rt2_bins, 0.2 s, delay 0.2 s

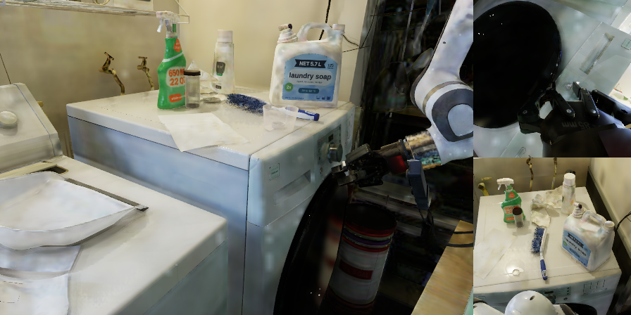R 397 -62 -112, 76 43 -49, 14 63 77, 47. Camera 90 641 216, 64 -67 -37, -71 -70 4

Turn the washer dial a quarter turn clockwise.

0 133 109 136 131 109 109 16
